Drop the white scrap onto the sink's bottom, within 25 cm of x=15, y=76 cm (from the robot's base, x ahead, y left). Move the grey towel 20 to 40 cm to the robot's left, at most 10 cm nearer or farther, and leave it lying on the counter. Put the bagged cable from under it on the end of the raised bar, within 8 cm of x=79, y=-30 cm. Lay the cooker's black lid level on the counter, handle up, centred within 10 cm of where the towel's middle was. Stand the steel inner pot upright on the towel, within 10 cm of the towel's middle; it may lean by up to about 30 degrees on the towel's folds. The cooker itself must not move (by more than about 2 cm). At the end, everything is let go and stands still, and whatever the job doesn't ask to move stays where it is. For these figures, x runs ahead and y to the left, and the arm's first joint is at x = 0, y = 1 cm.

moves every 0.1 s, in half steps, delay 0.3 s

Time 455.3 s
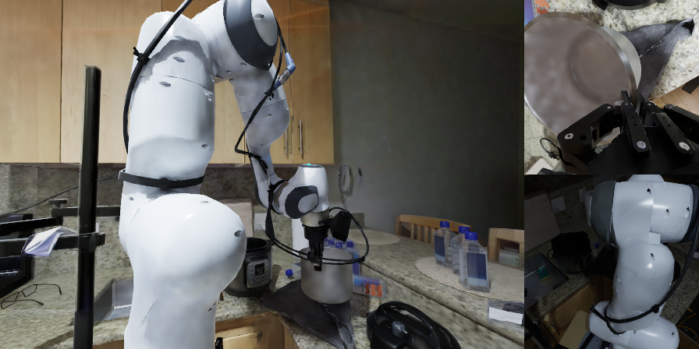C498 R547575426515594530453533418010e483440341

R499520506503500495490
R499514506503500495490
R499508506
R497508505
R497508505
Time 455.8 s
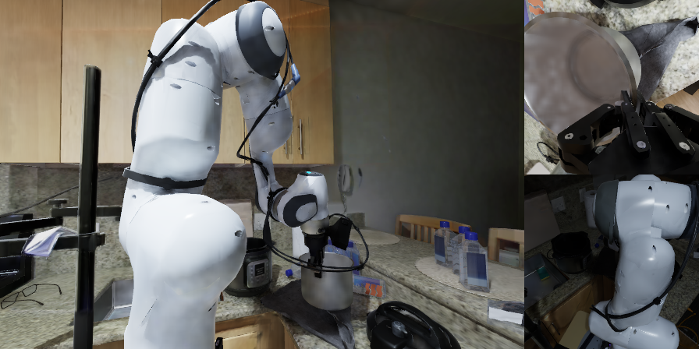C498 R547580427516594530453534419010e486442345

R497508505
R497506505
R498506504
R497504501
hold
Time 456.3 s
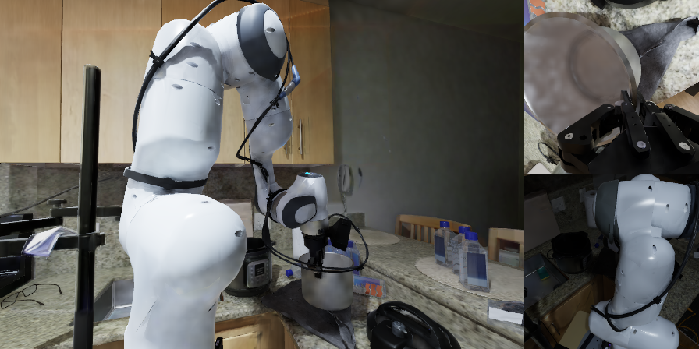C498 R547580427517594531453535419010e487442345

hold
hold
hold
R498500499500498500537
R498500499500498500537
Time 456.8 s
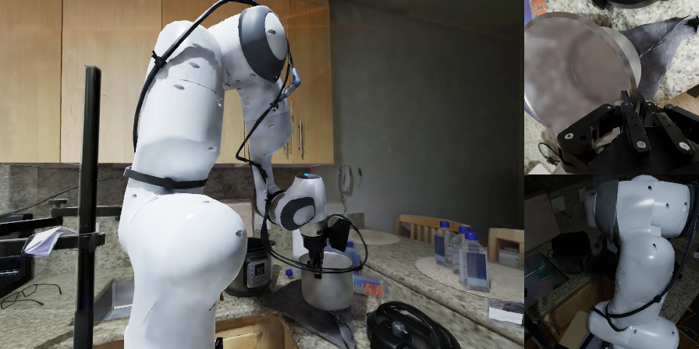C498 R547581427518593531454536419010e487442346

R498500499500498500536
R499502497499500502526
R497488492499502502517
R496476487499502502508
R491452478
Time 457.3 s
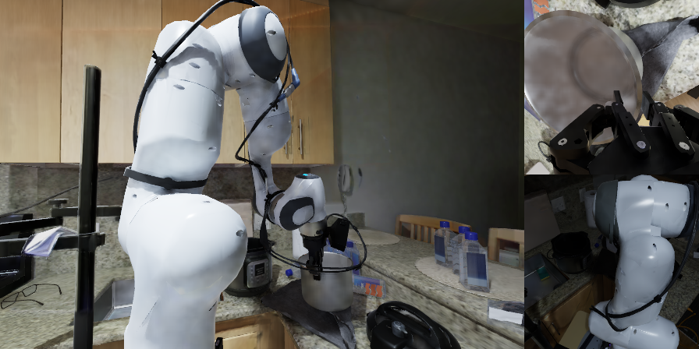C498 R547580428518593532455537419035e487442346

R487430469496502503500
R479412456492502507500
R475402443487502507500
R472392430479502512500
R471386419472504515500
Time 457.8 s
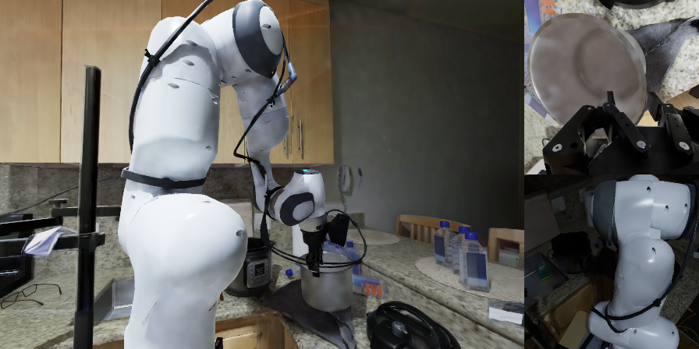C498 R547575429518593533455538419048e483441343

R476392419471504514500
R484398425471506514500
R492424436475506510500
R496444445478506509500
R500470455482506505500
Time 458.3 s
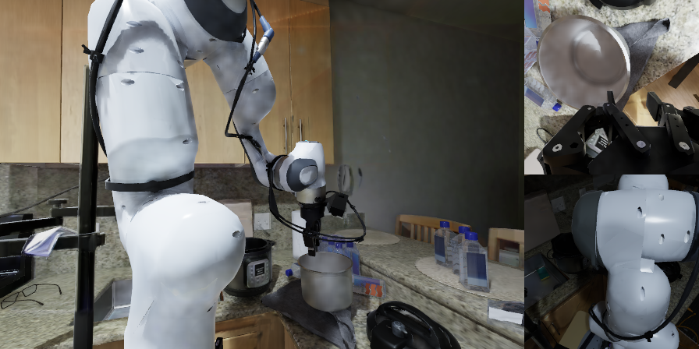C498 R542557422511597523455526415048e470437330

R503486463485506504500
R505494467487506503500
R504496469488506501500
R506496470490506502500
R506496470490506502500
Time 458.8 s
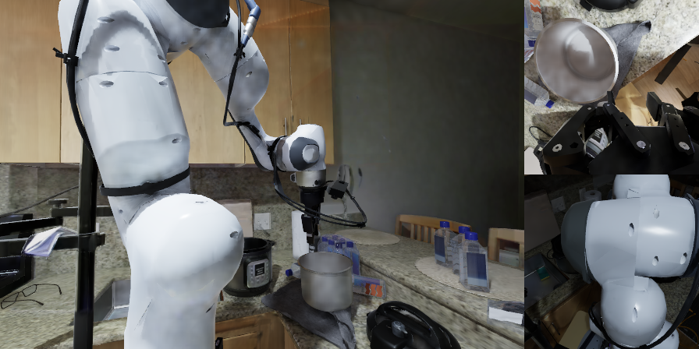C498 R540548418507598517454518413048e465437325

R505494476493506501500
R504494484496504500500
R500496491
R497498496
hold
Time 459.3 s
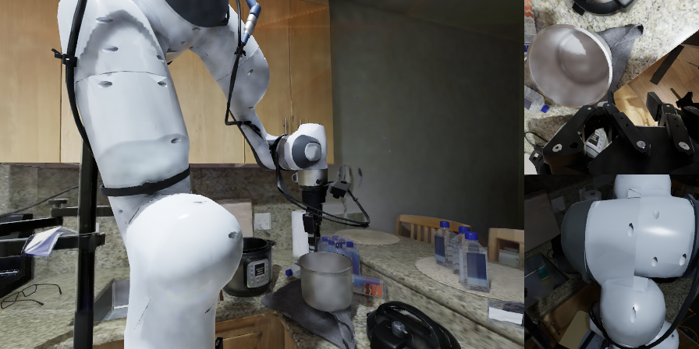C498 R541548415506599513452514414048e465437325

hold
hold
hold
hold
hold
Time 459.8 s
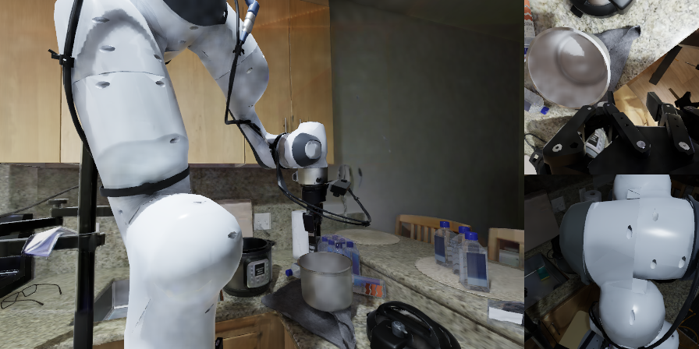C498 R541548414507599512451514414048e464437325

hold
hold
hold
hold
hold
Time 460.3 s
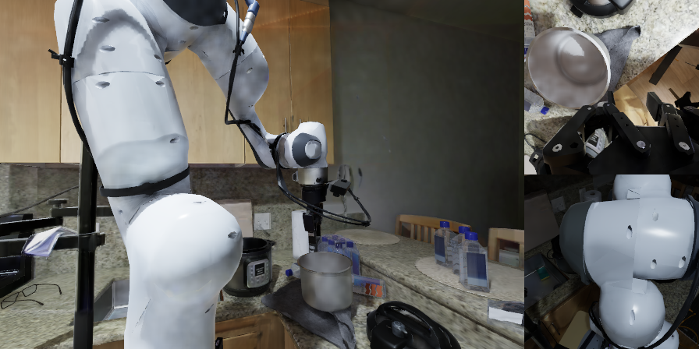C498 R541548414507599512451514414048e464437325

hold
hold
hold
hold
hold
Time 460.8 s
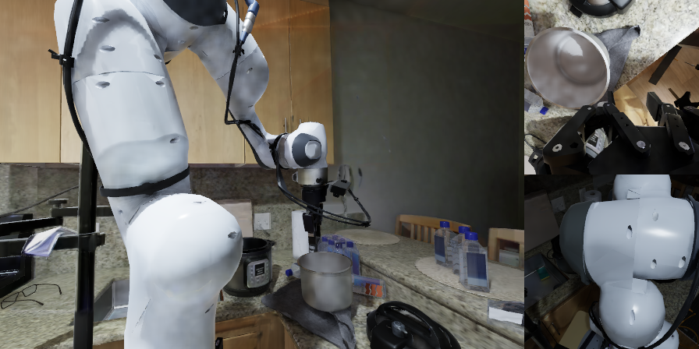C498 R541548414506599512451514414048e464437325

done
